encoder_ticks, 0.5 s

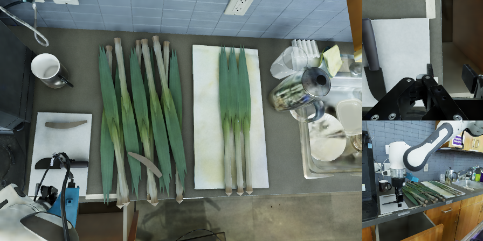R joints 7 21 40 -119 -20 133 -19, 416 411 194, 3 -1 -100, -97 22 -3, 44. Camera 489 141 998, 15 -16 -97, -16 -98 14
2129,2285,2498,699,1820,3559,1835,44

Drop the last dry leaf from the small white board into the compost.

2116,2376,2463,830,1807,3506,1728,44
